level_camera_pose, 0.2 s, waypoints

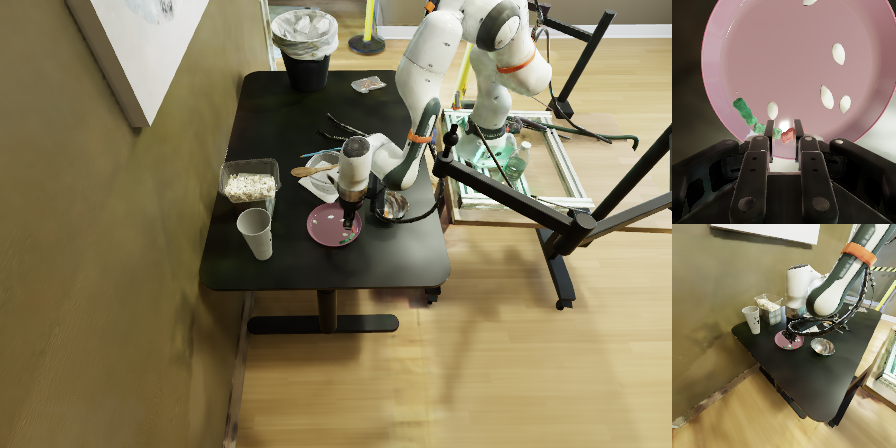R 43 986 737, -2 100 2, 15 -2 99, 20. Camera 1037, 0 80 60, 100 0 0
R511747434498600502515498599020

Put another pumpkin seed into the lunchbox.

R508751432497600503518497598021
